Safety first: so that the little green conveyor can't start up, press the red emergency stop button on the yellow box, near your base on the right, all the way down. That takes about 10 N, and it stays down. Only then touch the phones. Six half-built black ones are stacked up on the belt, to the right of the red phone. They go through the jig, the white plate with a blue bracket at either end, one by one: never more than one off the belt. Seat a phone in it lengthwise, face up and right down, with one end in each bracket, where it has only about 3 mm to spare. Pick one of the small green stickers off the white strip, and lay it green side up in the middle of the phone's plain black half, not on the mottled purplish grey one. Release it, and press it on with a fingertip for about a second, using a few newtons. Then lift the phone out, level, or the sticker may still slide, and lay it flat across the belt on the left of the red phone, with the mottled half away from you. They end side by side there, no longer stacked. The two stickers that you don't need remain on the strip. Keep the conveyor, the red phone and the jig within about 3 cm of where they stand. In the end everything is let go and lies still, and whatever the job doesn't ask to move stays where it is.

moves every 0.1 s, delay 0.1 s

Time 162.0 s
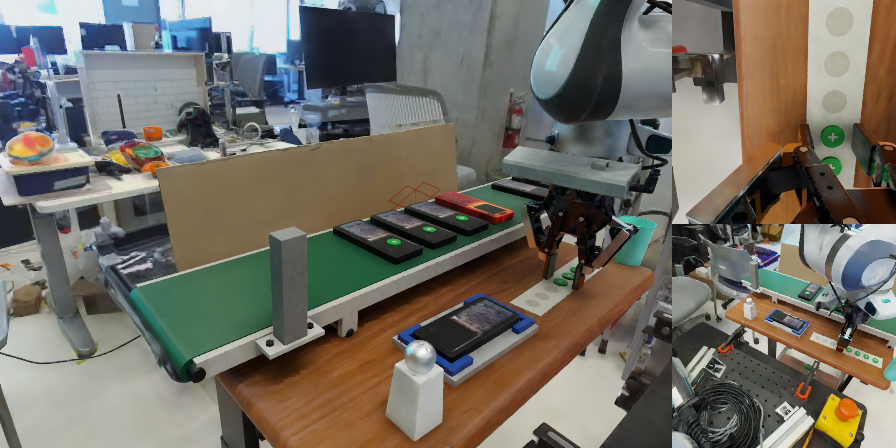C522 R580575381501600499434502575035e593422307

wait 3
R500501501
R500502501
R500502500500500500471
R500502500500500500471
R500501500500500500474
R500501500500500500484
R500501499500500500490
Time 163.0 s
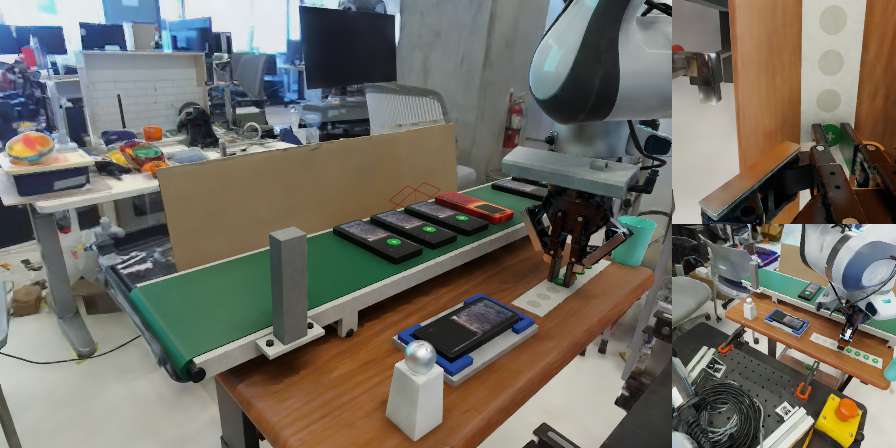C522 R580575381501600499434502575017e594421307

R500501499500500500490
R500501499500500500489
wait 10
R501490497
R502479495
R492465488
R482451481501501500490
R467455467
R455464455500503500490
R450475448499504500490
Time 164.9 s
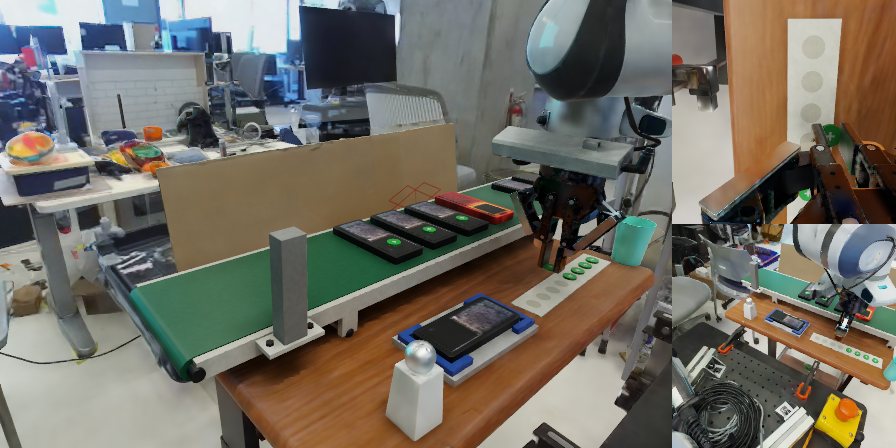C522 R571567377499600501434499575017e593418301

R451484446499505499490
R452487449499505498490
R452488452500505498490
R451488454500505499490
R450488455500504499490
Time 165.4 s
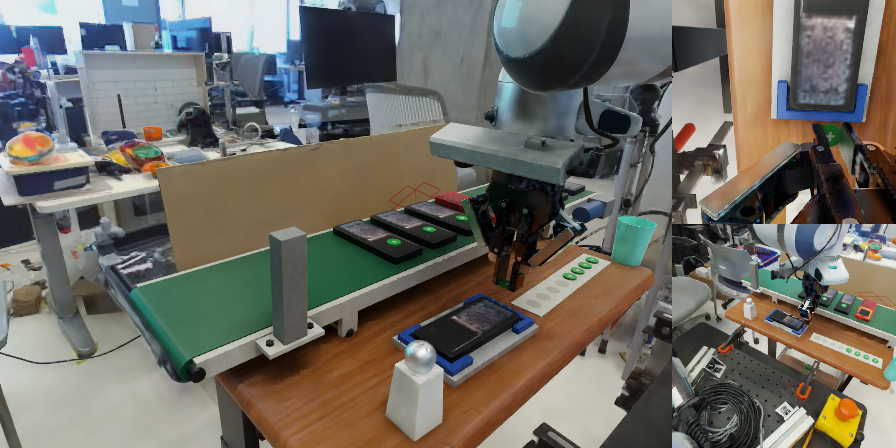C522 R549566359500600500436500577017e588415291

R451491457500504499490
R453493459501504499490
R469499473501504499490
R484504487501504499490
R496507499501503499490
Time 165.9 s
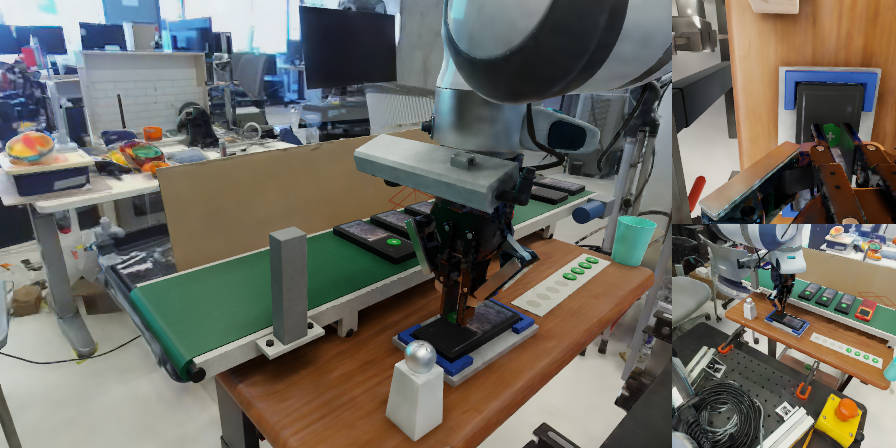C522 R533567344500600499437500578017e583415286

R501508505501503499490
R500506506501503499490
R498504505501503500490
R496500504
R496498504
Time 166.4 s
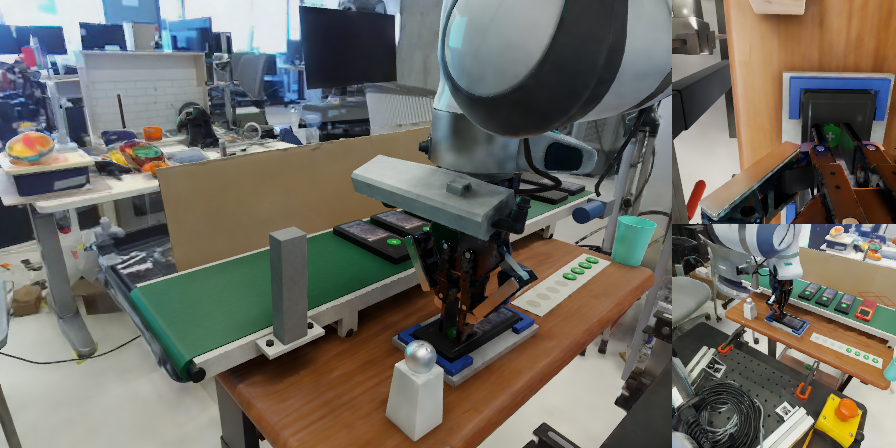C522 R534570344501600500437500578017e581417287

R496497503
R496497503
R496497503
R496497503
R497497503
R498498502
R499498501
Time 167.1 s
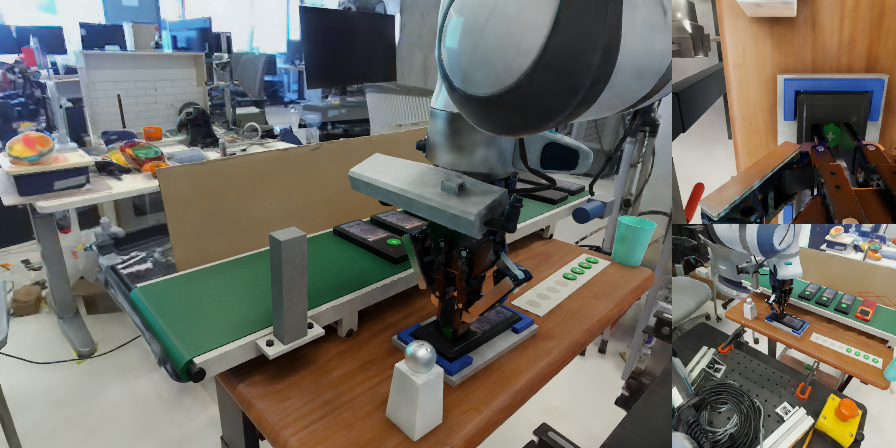C522 R533570345500600501439499579017e581417287

hold
hold
hold
hold
R501500499499500499514
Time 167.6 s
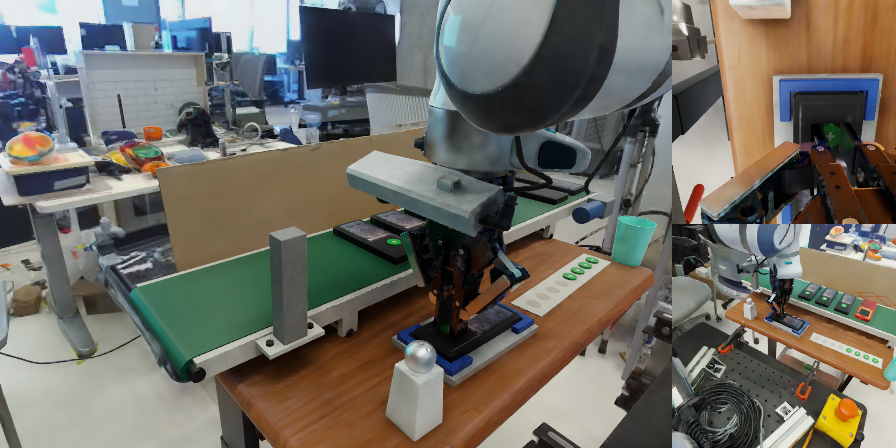C522 R533570345500600501439499580017e581417287

R501501499499500499513
R501501499499500499513
hold
R502495499
R502489498
